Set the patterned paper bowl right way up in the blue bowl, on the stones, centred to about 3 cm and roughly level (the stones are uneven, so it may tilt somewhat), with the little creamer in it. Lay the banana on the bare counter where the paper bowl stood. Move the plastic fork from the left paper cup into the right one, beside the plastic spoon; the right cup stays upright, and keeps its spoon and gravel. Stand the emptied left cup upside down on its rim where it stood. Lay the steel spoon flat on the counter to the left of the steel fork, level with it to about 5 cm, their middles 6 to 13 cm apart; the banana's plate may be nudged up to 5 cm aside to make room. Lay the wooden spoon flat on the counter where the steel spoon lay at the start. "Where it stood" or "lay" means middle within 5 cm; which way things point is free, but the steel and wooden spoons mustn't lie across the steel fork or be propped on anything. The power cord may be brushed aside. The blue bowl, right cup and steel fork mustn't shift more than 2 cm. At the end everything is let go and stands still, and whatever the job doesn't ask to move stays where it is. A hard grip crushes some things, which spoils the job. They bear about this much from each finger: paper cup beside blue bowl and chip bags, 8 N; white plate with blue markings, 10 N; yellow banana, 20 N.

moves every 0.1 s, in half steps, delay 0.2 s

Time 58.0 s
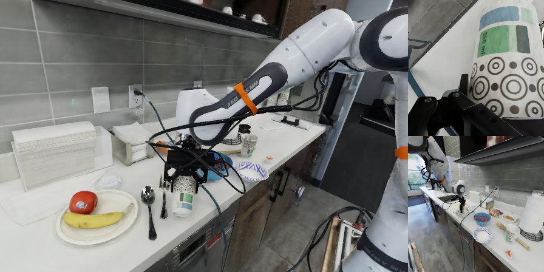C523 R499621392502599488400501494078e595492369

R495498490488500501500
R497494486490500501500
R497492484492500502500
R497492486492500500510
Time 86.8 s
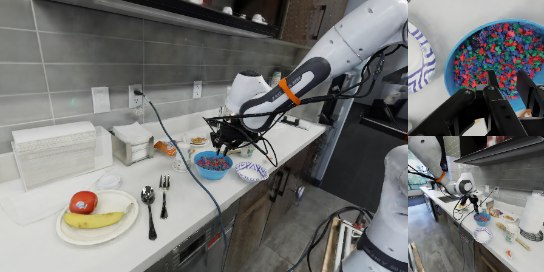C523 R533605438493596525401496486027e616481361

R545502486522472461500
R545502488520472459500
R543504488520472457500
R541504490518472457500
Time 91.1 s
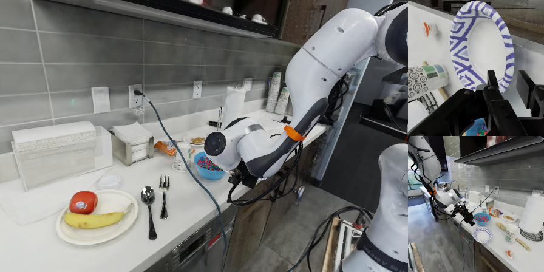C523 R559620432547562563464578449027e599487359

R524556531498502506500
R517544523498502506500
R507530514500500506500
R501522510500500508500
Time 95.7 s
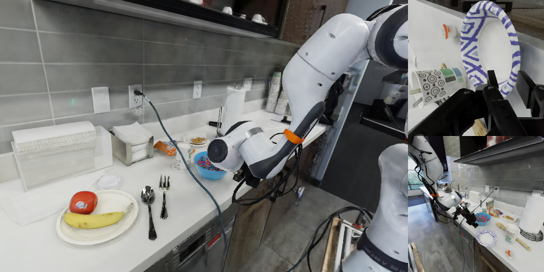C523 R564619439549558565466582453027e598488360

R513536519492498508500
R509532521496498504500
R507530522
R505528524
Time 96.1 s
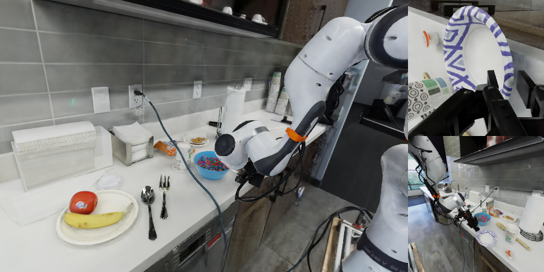C523 R567624441547563561462577449027e599488363

R503528526
R503528528500494502500
R502526530502494502500
R500524530502496504500
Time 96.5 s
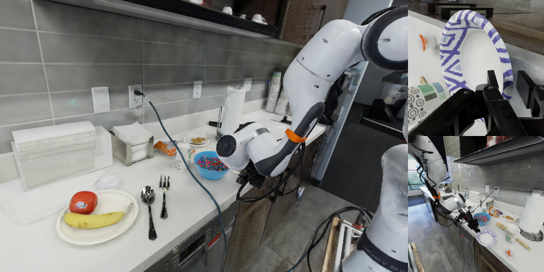C523 R569626442548564560462577449027e598489364

R499520526
R495518522
R493514520504496504500
R491514520504496504500
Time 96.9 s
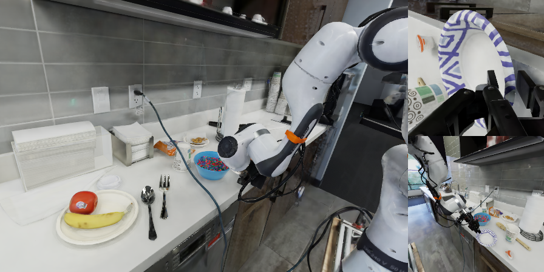C523 R570628443548564560462577448027e597489364

R491514518
R493514518
R495512516
R495508514
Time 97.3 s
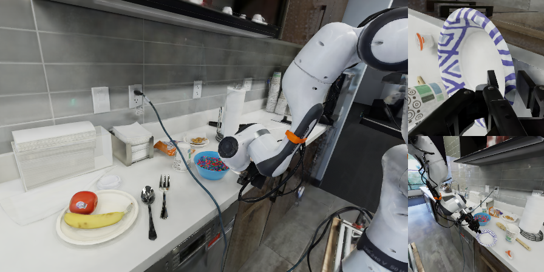C523 R570628444546564561462577448027e597490364

R496504508
R496500504
R496500502
R498498500
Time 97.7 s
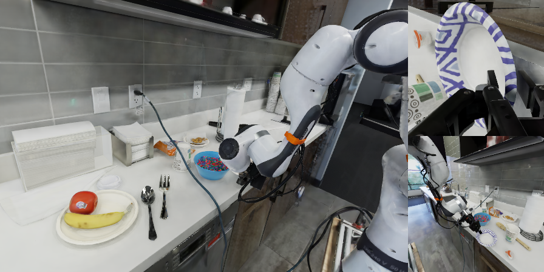C523 R569630445545564562462577449027e596490365

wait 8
R502500498
R502502500
R502502500498500498486
R502502500498500498486
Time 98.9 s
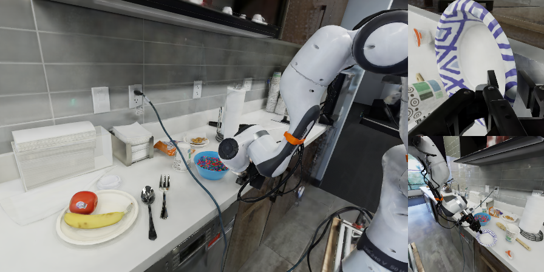C523 R569629446545564562462577449027e596491365

R502502500498500498490
hold
hold
hold
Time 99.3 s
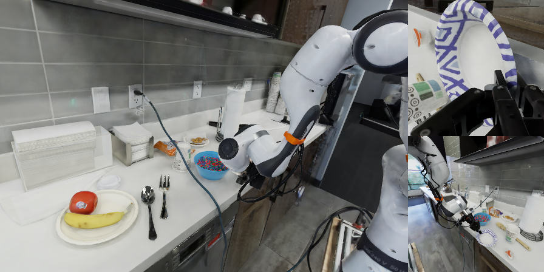C523 R569629446545564562462577449013e596491365

hold
hold
hold
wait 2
R500500498510500495500
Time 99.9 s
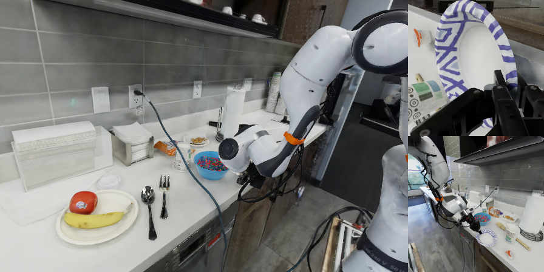C523 R569630446546564562462577448013e595491365

R500498500519500487500
R500496500529500480500
R494494502537500478500
R490496501531500484500
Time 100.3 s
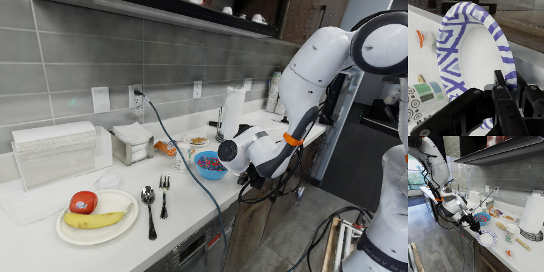C523 R571630445550558564467582452013e592493365

R488496505524498491500
R491484510516498497500
R495468512512498501500
R495466510510498503500
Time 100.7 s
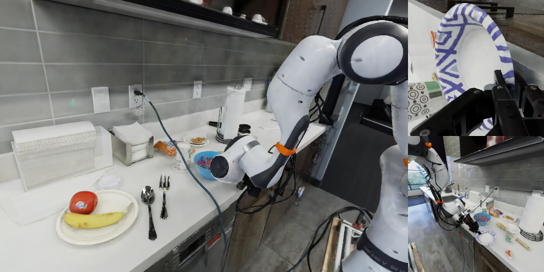C523 R570630445554549569473587459013e588496363

R496470508510498503500
R498474506508498502500
R500478506508498500500
R500478504508498500500
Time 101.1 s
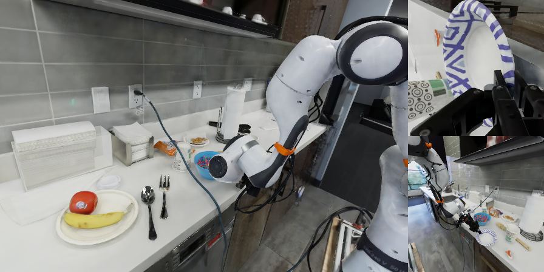C523 R569629445554549569472587460013e587496363

R500478504508498500500
R498482504508498502500
R498486500506498502500
R502494498
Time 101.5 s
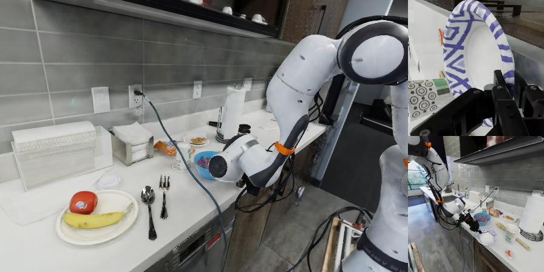C523 R569627446553547570473588461013e588495363

R506498496
R508502496
R506502498
hold
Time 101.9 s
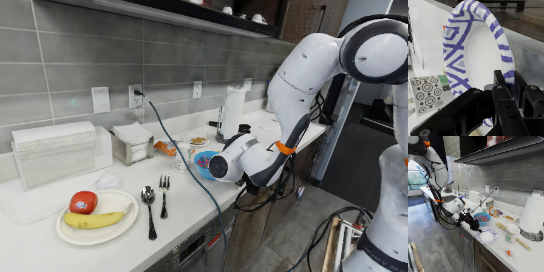C523 R569626446553546571472589463013e588495363

hold
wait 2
R476470497498492502500
R452438493496486502500
R431412488494480504500
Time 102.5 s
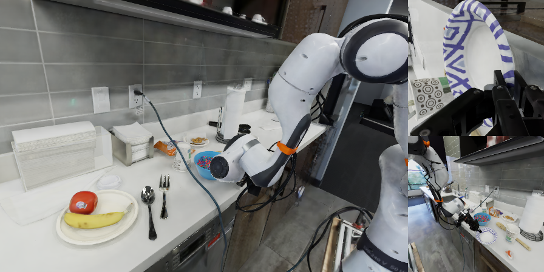C523 R568625446552546572472589463013e591493362

R423396484492478502500
R415398481492476500500
R411406479492476498500
R407432479492476496500
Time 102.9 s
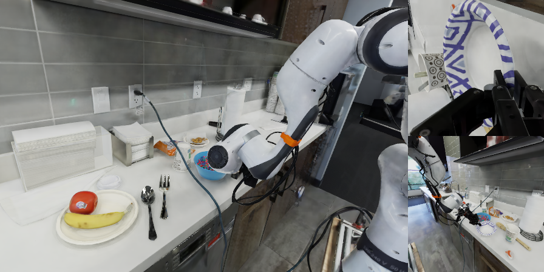C523 R558613445543549576473587459013e596489359

R403452483494478496500
R415472487496482494500
R410492491498484494500
R406506491498482494500
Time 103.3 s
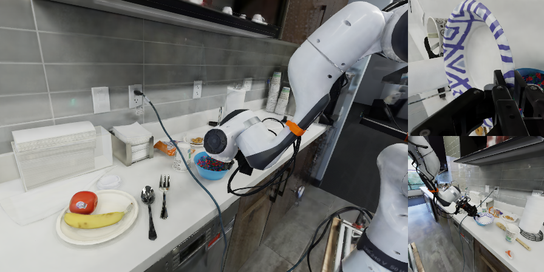C523 R545604441534551579477586454013e601486357

R408514493498484494500
R408532495492484496500
R412546497486484497500
R422550500482486499500
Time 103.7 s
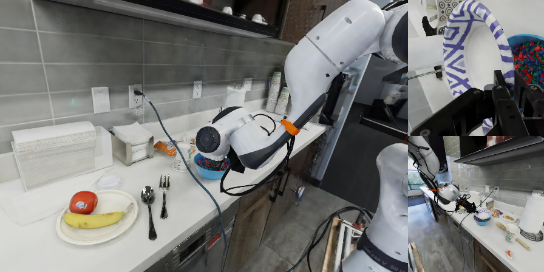C523 R533603439527552581481585452013e598487356

R442554503470492502500
R460558502458496506500
R474548505464498506500
R480542507462498508500
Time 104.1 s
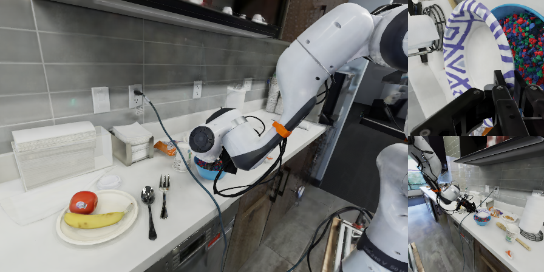C523 R526608438522560577481580443013e596489357

R484540501462498508500
R484538495462498508500
R486526497472498505500
R486524495480498503500
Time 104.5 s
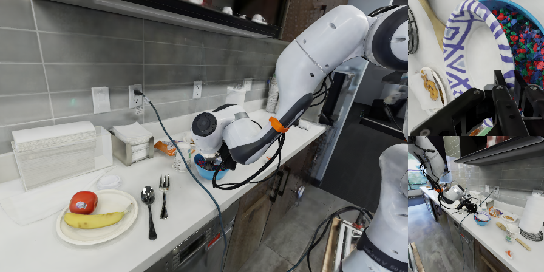C523 R525613439519573566478569431013e597489360

R486524493484498501500
R484528493486498501500
R486532493486498501500
R488530497488498501500
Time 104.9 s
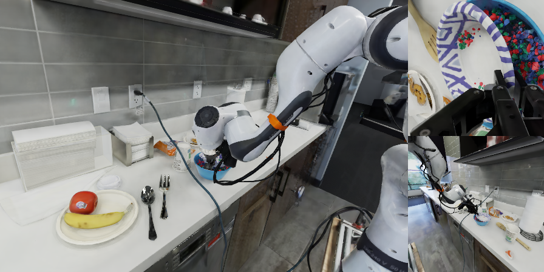C523 R525614439518577562477564427013e597489361

R490528497490500499500
R490526497490500499508
R488524495490500499508
R488522497492498500505
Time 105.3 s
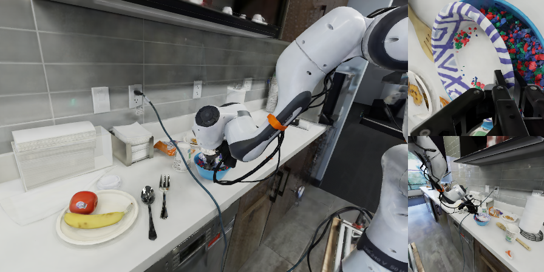C523 R525615439517577561477563426016e597489362

R488522497492498500500
R490520501494498500500
R490514503
R492506504
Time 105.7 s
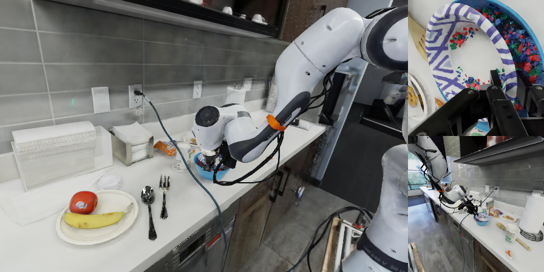C523 R525617438517579559477561424021e596489362

R494500502
R496498500
hold
hold
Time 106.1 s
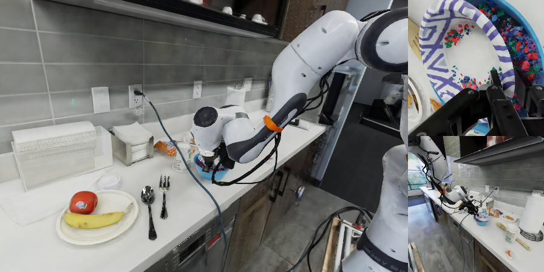C523 R524618438517580558478560423021e595490363

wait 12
R497468478
R492438458
R509412478494496498500
R528398505488490495500
R552400541482486495500
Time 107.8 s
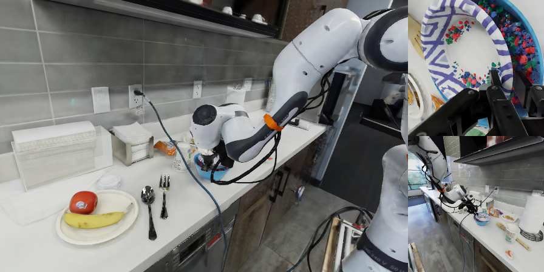C523 R522612436516580558479560423021e600488362

R569406564478484495500
R576414574478482495500
R572420572478480497500
R563432565480480497521
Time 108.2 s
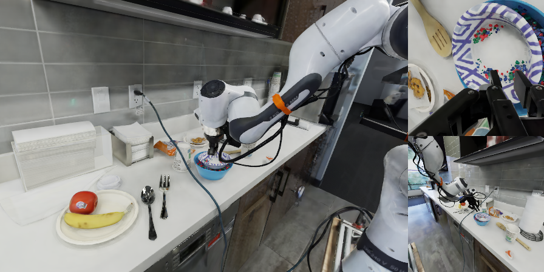C523 R529599444516584552485554417021e608484361

R555442561480480499521
R541458550484482501518
R539468556484482501509
R539474564486482501500
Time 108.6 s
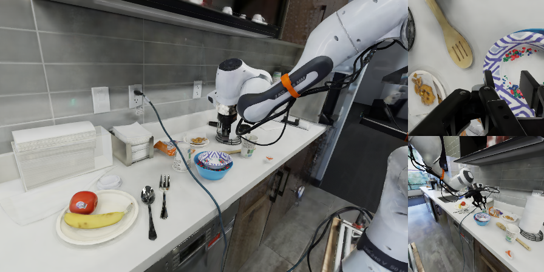C523 R540589455514589543494544410042e616481361

R533478562488484501500
R536486572488482501500
R538492576488482501500
R534496572488484503500
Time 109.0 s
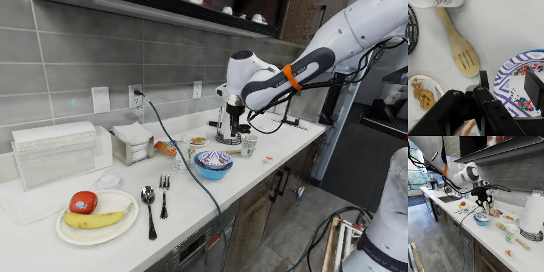C523 R546586462511592538501538407042e619481362

R536506580488484501500
R536514584488484501500
R528518580492484502500
R529520586492484502500
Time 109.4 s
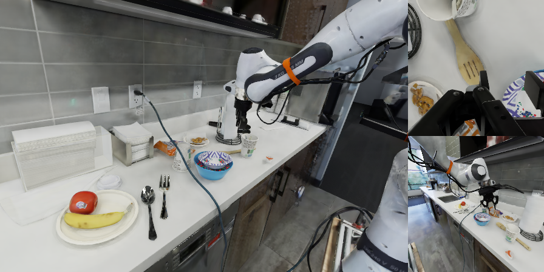C523 R554586470508595531507530405042e619481365

R533522590492484502500
R530518584492484502500
R533518590492484502500
R537520592490484501500
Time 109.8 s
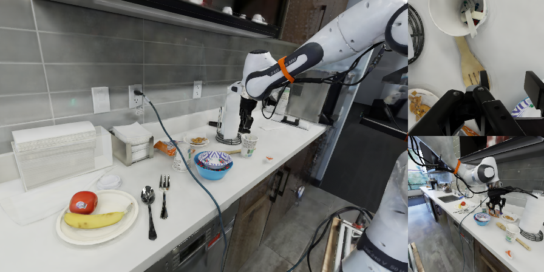C523 R561589480506597526514525404042e617483370

R532518584490486501500
R537520586490486499500
R539520588488484499500
R532520580488484499500
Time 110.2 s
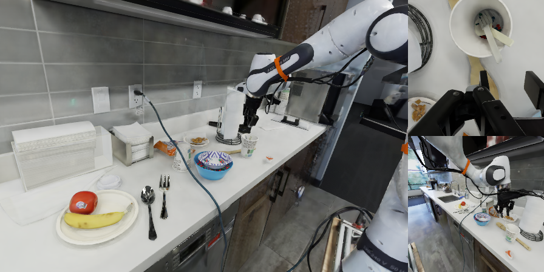C523 R568591490503598521521520404042e615486376

R536520584488484501500
R535522586488484501500
R530522580488484501500
R532528582488484501500
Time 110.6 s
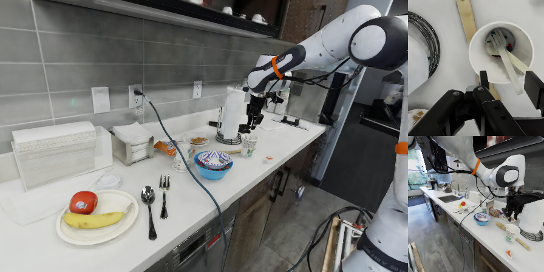C523 R575593500501599516528515405042e613490383

R534534584486482503500
R528534578488484503500
R528548576486482505500
R522558569486480505500
